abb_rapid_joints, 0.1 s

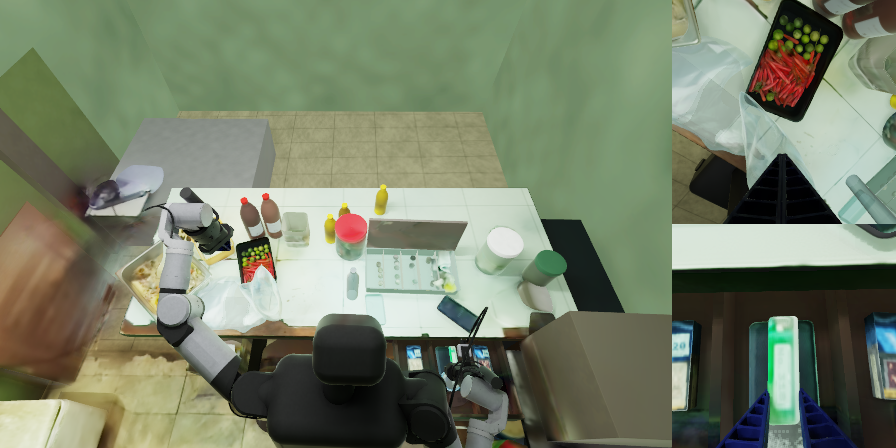R joints 39 -24 -30 -126 -56 61 -114, 184 -438 -20, 56 1 -83, 2 -100 0, 24. L joints -102 79 -67 -52 101 100 41, 473 403 330, 22 -7 -97, 69 -70 21, 2. Camera -116 -18 1337, 57 3 -82, 3 -100 -2
T_ROB_R: MoveAbsJ [38.9,-24.1,-30.1,-126.2,-55.7,60.8,-114.3], vmax, fine, tool0;
T_ROB_R: g_MoveTo 23.6;
T_ROB_L: MoveAbsJ [-101.6,78.8,-66.7,-52.0,100.6,99.9,41.4], vmax, fine, tool0;
T_ROB_L: g_MoveTo 2.3;

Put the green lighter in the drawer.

T_ROB_R: MoveAbsJ [37.1,-23.8,-28.5,-124.1,-54.3,60.1,-114.7], vmax, fine, tool0;
T_ROB_R: g_MoveTo 8.9;
T_ROB_L: g_MoveTo 2.9;
